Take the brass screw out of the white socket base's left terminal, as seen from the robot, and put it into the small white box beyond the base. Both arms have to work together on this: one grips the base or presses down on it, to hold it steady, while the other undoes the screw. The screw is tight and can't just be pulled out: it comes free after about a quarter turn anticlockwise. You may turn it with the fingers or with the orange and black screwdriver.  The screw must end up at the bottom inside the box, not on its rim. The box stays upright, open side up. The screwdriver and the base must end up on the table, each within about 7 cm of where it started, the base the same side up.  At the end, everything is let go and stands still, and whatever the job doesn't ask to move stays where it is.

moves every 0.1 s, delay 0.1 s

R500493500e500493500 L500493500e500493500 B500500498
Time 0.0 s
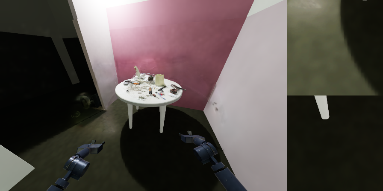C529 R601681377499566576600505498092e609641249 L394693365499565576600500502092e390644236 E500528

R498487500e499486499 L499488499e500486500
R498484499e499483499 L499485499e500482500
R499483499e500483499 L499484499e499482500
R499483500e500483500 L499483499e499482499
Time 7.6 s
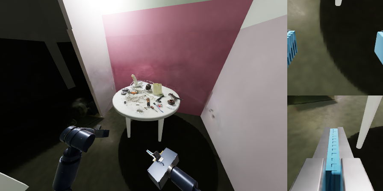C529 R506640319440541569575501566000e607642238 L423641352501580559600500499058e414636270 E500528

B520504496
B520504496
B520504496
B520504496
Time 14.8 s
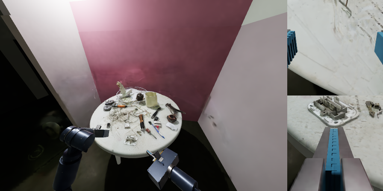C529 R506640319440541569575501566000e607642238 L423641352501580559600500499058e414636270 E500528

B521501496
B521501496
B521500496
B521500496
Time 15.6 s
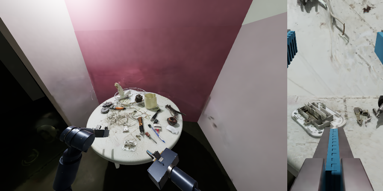C529 R506640319440541569575501566000e607642238 L423641352501580559600500499058e414636270 E500528

B521501496
B521500496
B521500496
B521500496
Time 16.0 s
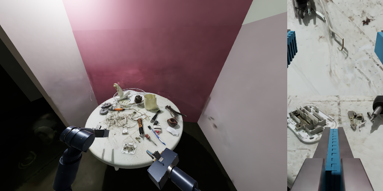C529 R506640319440541569575501566000e606642237 L423641352501580559600500499058e414636270 E500528

B520501496
B520501496
B520501495
B521501496
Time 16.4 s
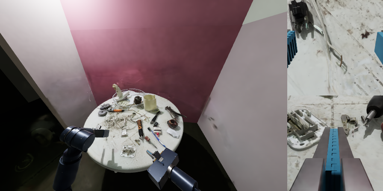C529 R506640319440541569575501566000e607642238 L423641352501580559600500499058e414636270 E500528

B521501496
B521501496
B516500497
B511499498
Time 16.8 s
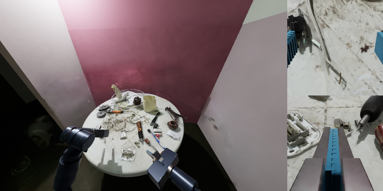C529 R506640319440541569575501566000e607642237 L423641352501580559600500499058e414636269 E500528

B506499499
hold
hold
hold
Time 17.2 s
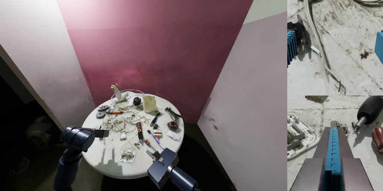C529 R506640319440541569575501566000e607642238 L423641352501580559600500499058e414635271 E500528

hold
L505499501500501500500e500499502
L519496503500504498500e498497507
L536494505499507496500e496493513
L549492504498510496500e495490519
L557493499497513496500e493487523
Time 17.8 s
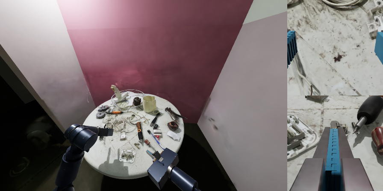C529 R506640319440541569575501566000e607642238 L438638354511581558599494489058e413633276 E500528

L560496492495514497500e492484525
L556501484492513499500e492481527
L548507477490512502500e492479528
L538512472489510504500e492478527
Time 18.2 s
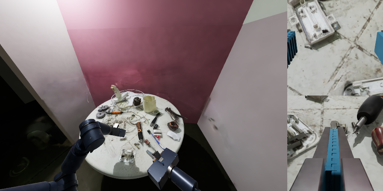C529 R506640319440541569575501566000e607642238 L465640345523588542595490470058e410624288 E500528

L525516469488507506500e493477524
L512518470488505509500e494477522
L503517473490502510500e495479519
L497514478492500509500e495482515
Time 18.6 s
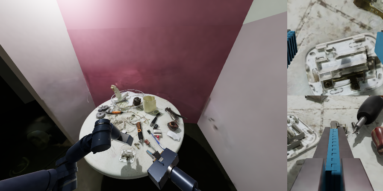C529 R506640319440541569575501566000e607642238 L470648332513596525594496466058e407616297 E500528

L494510484493500507500e496486511
L496505491496500504500e497492506
L498502497e499497502
hold
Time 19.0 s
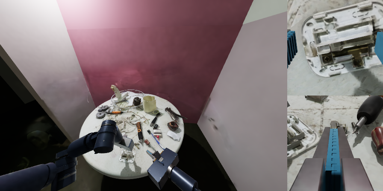C529 R506640319440541569575501566000e607642238 L468650328508598520594499466058e406612300 E500528

hold
hold
hold
R491504501501502500500 L499502497498500501491
R482508502502505501500 L497505494497500501491
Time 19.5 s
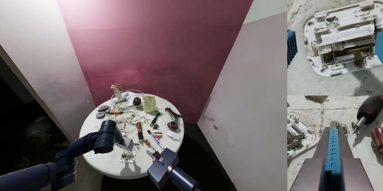C529 R505641320442541570577500564000e603643236 L467651328507598519594500466052e407613299 E500528

R472511503503508502500 L496507493496500501487e507510491
R465513504503509502500 L495509492494500502489e509512490
R462513504504509502500 L495510489493499502485
R462513504504510502500 L494511489494500502487
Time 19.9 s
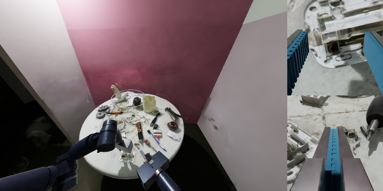C529 R492647322451536579585500553000e589642232 L465655324504599511594500467032e408616297 E500528

R461513505504510502500 L494511489494500502484
R461514505504510502500 L494511490493500502487
R470515507504507501500 L496510493495500502491
R479515509503504500500 L497509495497500501493e504506494
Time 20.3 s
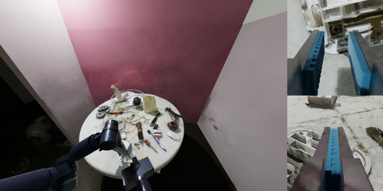C529 R474656324461530587592502540000e572638232 L462660320501600502594500466013e408618295 E500528

R489512508 L499507497e504507493
R495509505 L500505498
R498505503 L499502499
Re501500506
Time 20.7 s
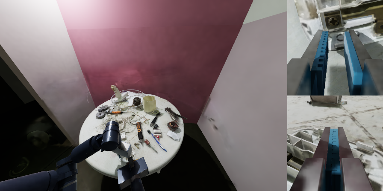C529 R473658327463529588592501539000e568636236 L462662319501600501594500466012e409619294 E500528

hold
hold
hold
hold
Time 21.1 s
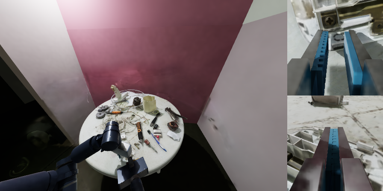C529 R472658327463529588592501539000e568636237 L462662319501600501594500466012e409619294 E500528

R500500500
R499499501
R499499502
R499500502
hold
R499500501e501499509
R499501501e501499510
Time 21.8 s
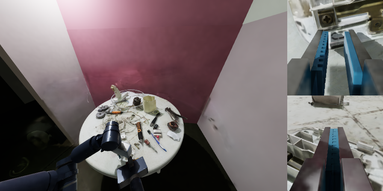C529 R472658327462529588592501539000e567636238 L462662319501600501594500466012e409619294 E500528

R501502501
R500502500
R500503500
R500500500
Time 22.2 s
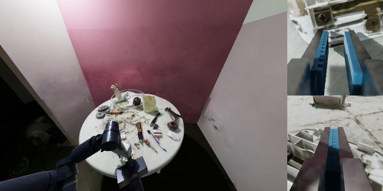C529 R471658328462528588592501539000e568636240 L462662319501600501594500466012e409619294 E500528

R500500500
hold
R500500500
R501498500
R501498499
hold
